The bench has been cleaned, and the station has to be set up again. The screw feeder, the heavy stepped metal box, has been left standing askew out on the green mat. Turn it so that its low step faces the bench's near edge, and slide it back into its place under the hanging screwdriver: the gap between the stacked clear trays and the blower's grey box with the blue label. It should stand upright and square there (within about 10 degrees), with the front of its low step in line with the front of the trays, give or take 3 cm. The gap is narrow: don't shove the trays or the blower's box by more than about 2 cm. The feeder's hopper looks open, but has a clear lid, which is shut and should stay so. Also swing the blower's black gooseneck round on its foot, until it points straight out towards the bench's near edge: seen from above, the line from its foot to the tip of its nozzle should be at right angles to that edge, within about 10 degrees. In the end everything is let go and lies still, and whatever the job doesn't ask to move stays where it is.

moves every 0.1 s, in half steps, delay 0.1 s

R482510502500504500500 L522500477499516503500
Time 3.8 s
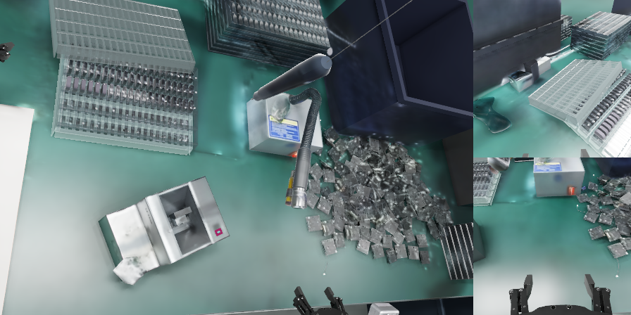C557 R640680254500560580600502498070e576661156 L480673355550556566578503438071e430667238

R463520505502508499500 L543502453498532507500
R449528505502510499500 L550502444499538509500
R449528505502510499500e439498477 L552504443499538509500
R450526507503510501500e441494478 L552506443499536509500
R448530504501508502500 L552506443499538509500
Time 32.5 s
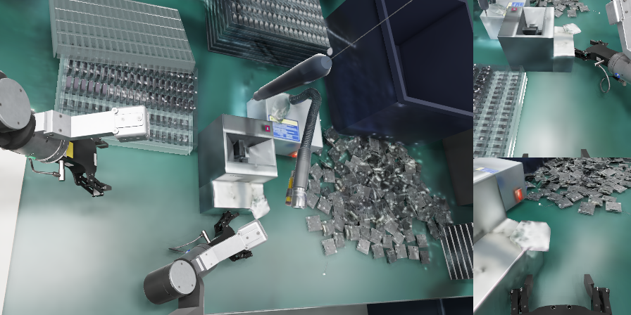C557 R616709288578543546551500414069e562672178 L532681305564576508512500401071e411624283

R486488537
R481484543
R477482544
R482484545
R487486547506496500500
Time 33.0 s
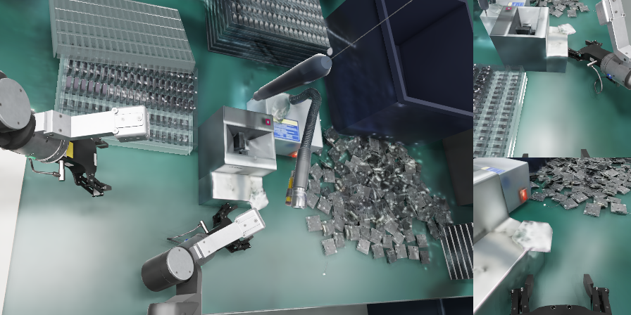C557 R615708292579543544550498413068e562672183 L532681305564576508512500401071e411624283

R488486549506496500500
R487486547
R485488560e509500550
R486486573504498501500e509500561
R489478570506496500500
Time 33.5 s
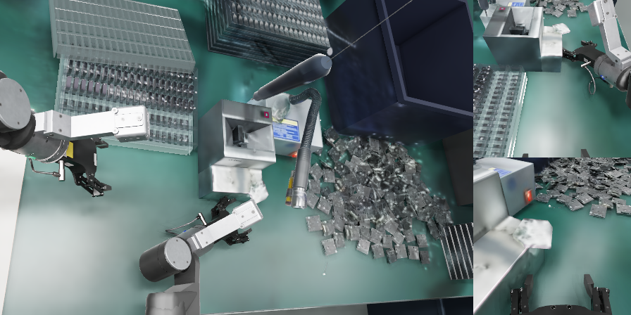C557 R614708296579543544549498413069e562673187 L532681305564576508512500401071e411624283

R488484579504496501500e507498568
R484476576507496502500e506498559
R486484592505494502500e508496576
R489470582507494502500
R483476608507492502500e507494587
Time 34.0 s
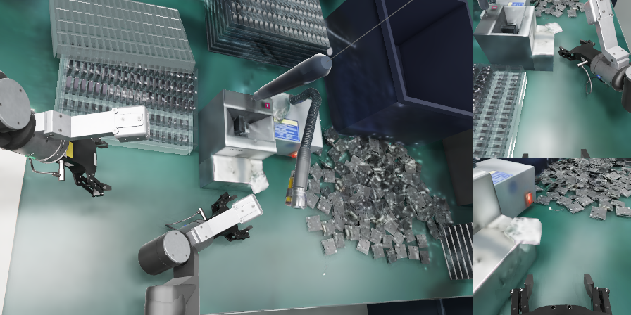C557 R614708299579544542548497413069e562673191 L532681305564576508512500401071e411624283

R490460584510496499500
R495480546
R495488540
R493486558e503490550
R491480552
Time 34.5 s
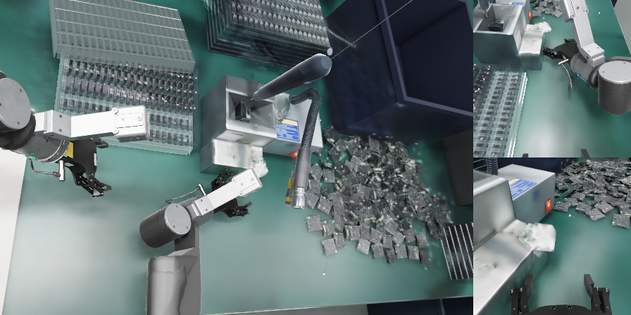C557 R613705312579543544549498413068e564671202 L532681305564576508512500401071e411624283

R490480548e505490538
R490478555e508490546
R493470545504498501500
R491478529
R493482528506498500500
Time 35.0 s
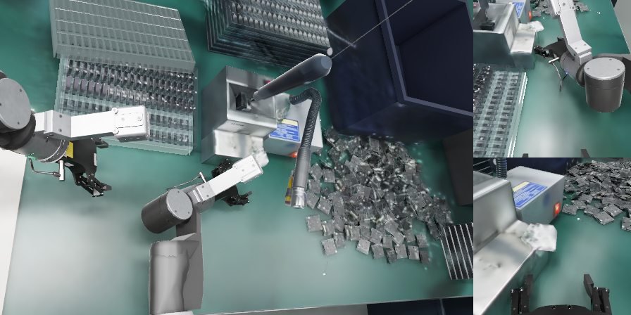C557 R613705316579544543549497413068e564670208 L532681305564576508512500401071e411624283

R494482530506496500500
R491484529506496500500
R491484529506498500500
R490484525504496501500e510494516
R491480522504496501500e510496509
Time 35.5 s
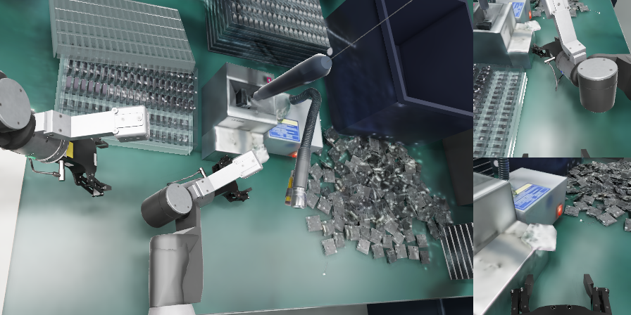C557 R613705319579543543548498413068e564670210 L532681305564576508512500401071e411624283

R492476520506496500500
R492478518506496500500
R500500500500500500500
R500500500
hold
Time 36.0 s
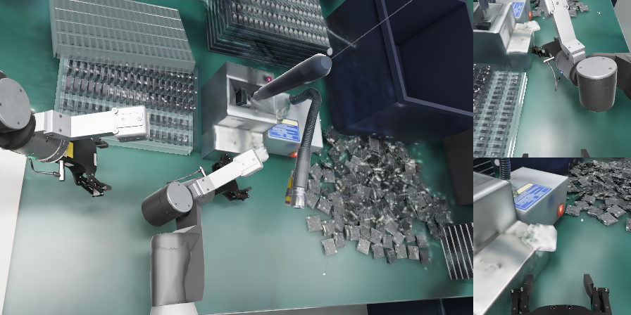C557 R612704319579544543549498413068e565669210 L532681305564576508512500401071e411624283

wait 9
R494486483508504504487
R490476465513508508487
R489472464521512512491
R492470471527516516500
R491466480528516518500
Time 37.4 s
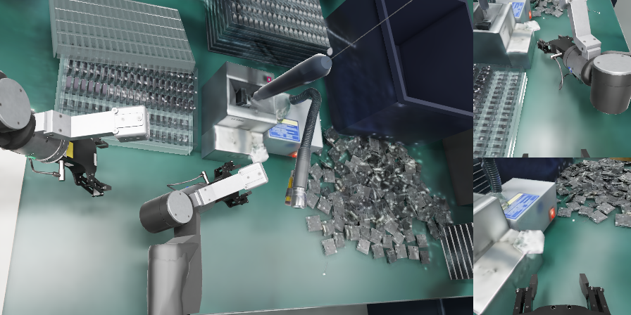C557 R611699314579543543542511410056e563671206 L532681305564576508512500401071e411624283

R489464487529516517500
R491462493529518517500
R490462495528518518500
R492458501529518517500
R494460502529516517500
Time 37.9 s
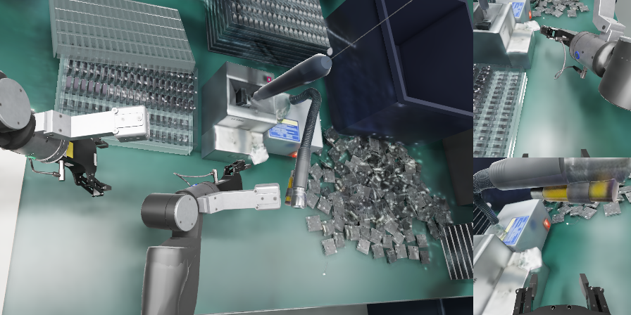C557 R609689311580544542525540412056e557671205 L532681305564576508512500401071e411624283

R496460506528516518500
R498458507529518517500
R498456511530518519500e498494524
R500456513529518517500e505494526
R504450518531516515500
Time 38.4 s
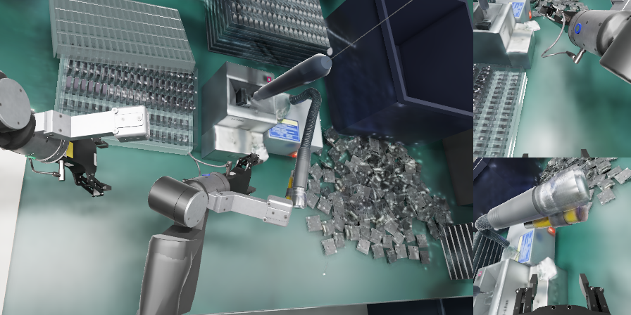C557 R609678313579546540501565424056e553670210 L532681305564576508512500401071e411624283

R502456516529516517500
R502456518529518517500
R503456520529518517500e510488533
R505458521529516515500
R508458523530516513500
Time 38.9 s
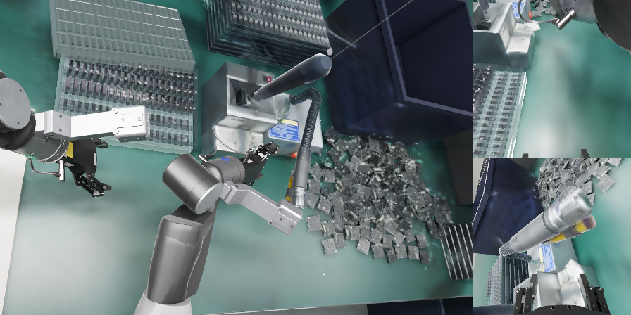C557 R609669316578547540481580443056e553667216 L532681305564576508512500401071e411624283

R511464524529518515500
R511464526529516515500
R514462527529516515500
R516464526529518515500
R520466527529518517500
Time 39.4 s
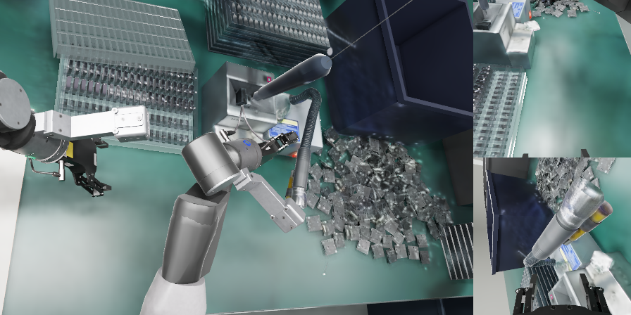C557 R612661322578547541463588470056e557664225 L532681305564576508512500401071e411624283

R521470529529516517500
R525474527529516515500
R527478529527518516500
R535486528524516513500
R540488528520512510500
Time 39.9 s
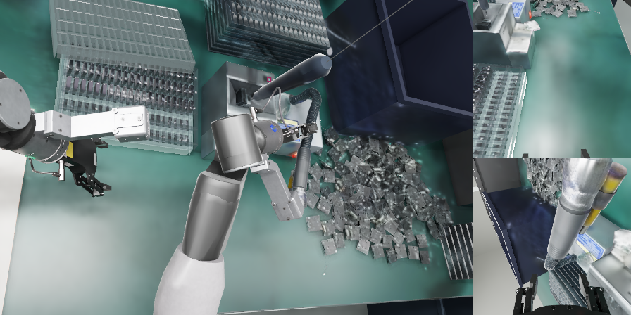C557 R618655329577549541447585499056e560659233 L532681305564576508512500401071e411624283

R527494511510508505500
R513494502e492494507
Re488498502
R498504501
R497504499
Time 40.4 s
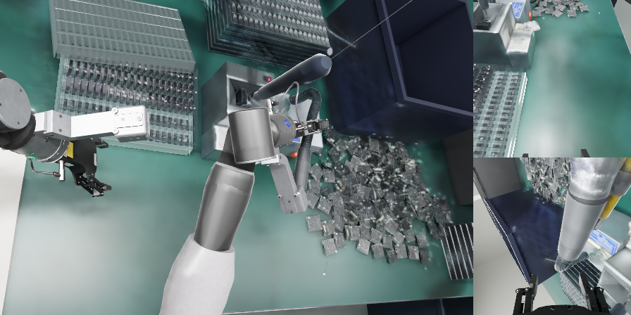C557 R623653332577548541444583508056e562656236 L532681305564576508512500401071e411624283

R497504499
hold
hold
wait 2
R507512489497500499500
R514522480495498498500
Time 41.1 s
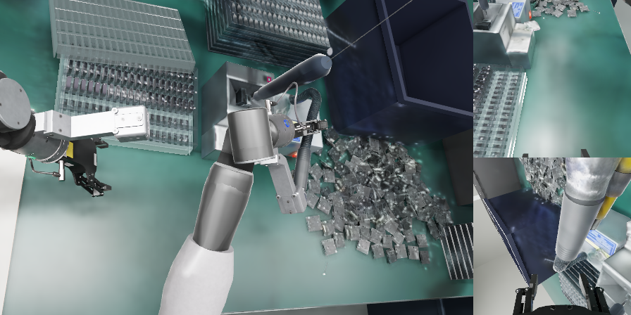C557 R622654332577549541444583507056e562657235 L532681305564576508512500401071e411624283

R522526479495496498500
R526526482
R526522491497500499492
R527518499497500499492
R518510502499500498484
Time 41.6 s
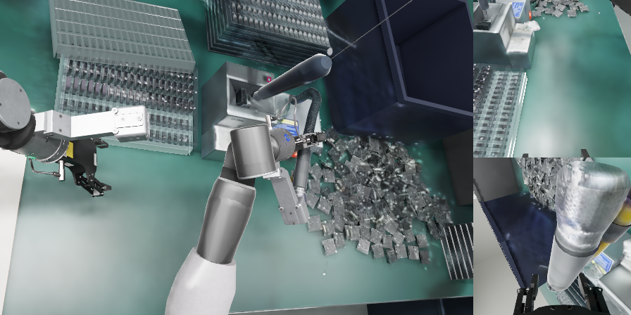C557 R627661328577549541445583504052e564660231 L532681305564576508512500401071e411624283

R509500501499500498484
R503498501500500500484
R502496499500500500484
R502496499500500500484
R500500500500500500484
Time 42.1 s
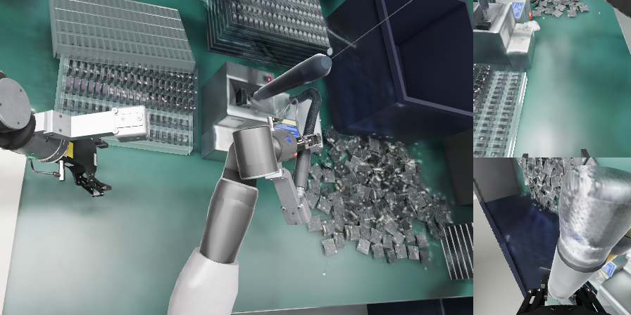C557 R629661329577549541445584504025e565660231 L532681305564576508512500401071e411624283

R500502500500500500485
R500502500500500500492
R500502500500498500492
R511502496497496499492
R524502491492492496490
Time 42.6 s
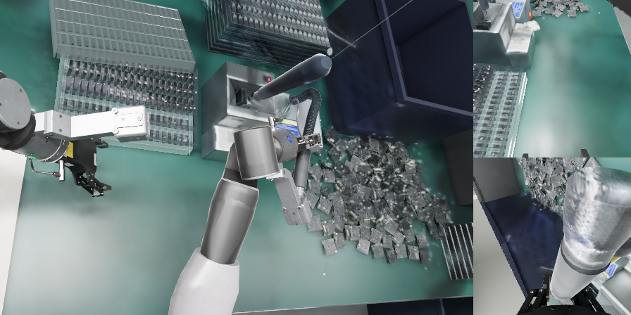C557 R629661328577548542446584503023e566660230 L532681305564576508512500401071e411624283

R538502488490490495490
R546502486490490495490
R550502486492490494490
R551502488492490494490
R545502490492492494490
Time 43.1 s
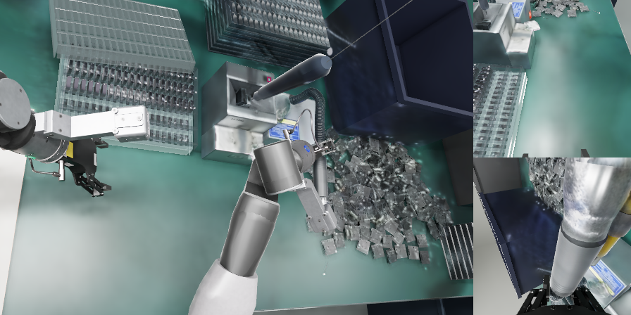C557 R638661327575549545449586492023e573661227 L532681305564576508512500401071e411624283

R540500492494494496490
R526500495497498499530
R513500495500502500531
R504498499501502497522
R502494499501502497505
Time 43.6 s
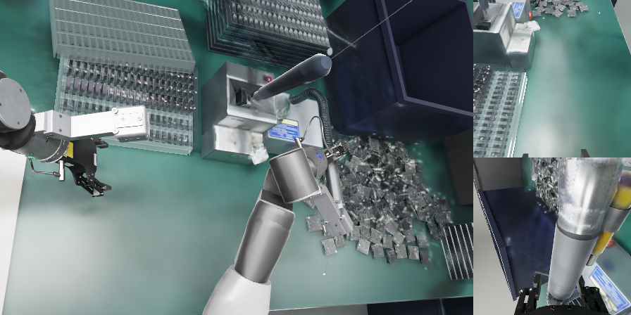C557 R644662325574549546451586487052e577661225 L532681305564576508512500401071e411624283

Re508498499
R501496502e508498499
R504494501
R483484489500500500518
R462474477500500500518
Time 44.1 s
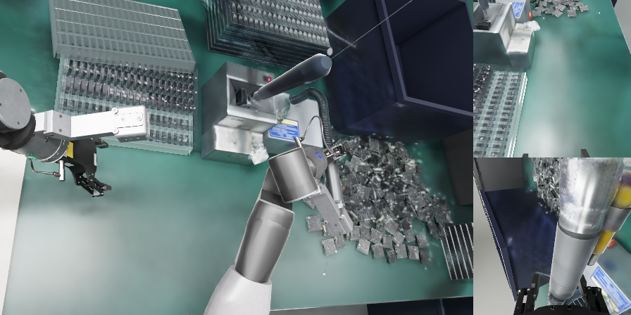C557 R643661324574549545451586487058e577661224 L532681305564576508512500401071e411624283

R443464471502498499512
R433464467
R434468470e452516491
R436472476e438516499
R459492487
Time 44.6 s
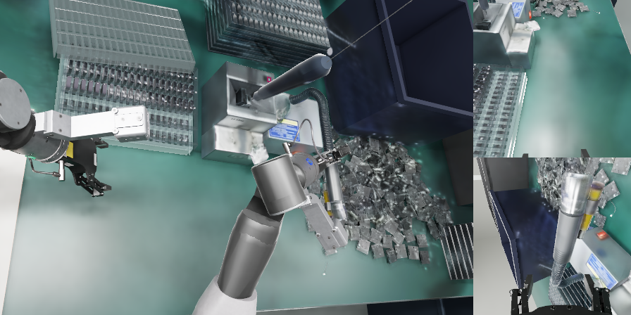C557 R631652317575548546453587486069e573663222 L532681305564576508512500401071e411624283

R484498497
R496502499
R496500501
hold
hold
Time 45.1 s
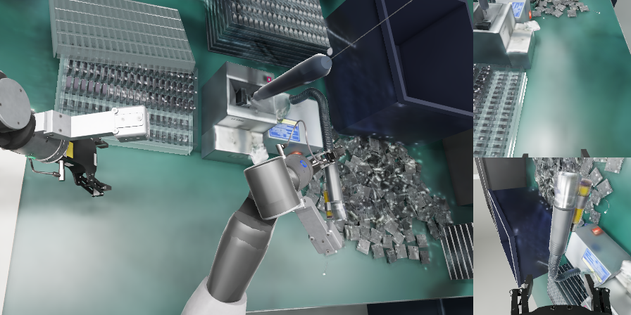C557 R628651316574549546452586487069e568664222 L532681305564576508512500401071e411624283

hold
hold
hold
hold
hold
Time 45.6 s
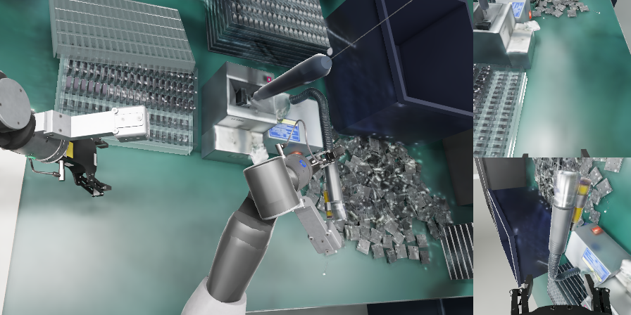C557 R627651316574549546451586487069e568664222 L532681305564576508512500401071e411624283

hold
hold
hold
hold
hold
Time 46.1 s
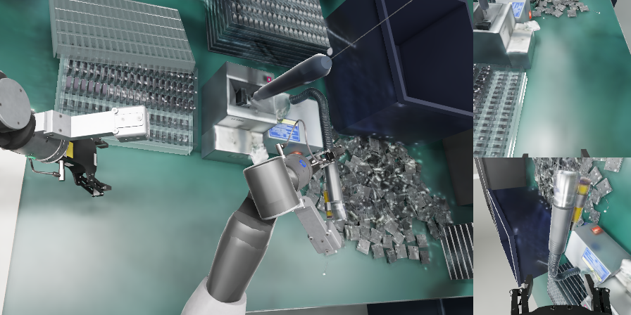C557 R627652316574549546451586487069e568664222 L532681305564576508512500401071e411624283

done
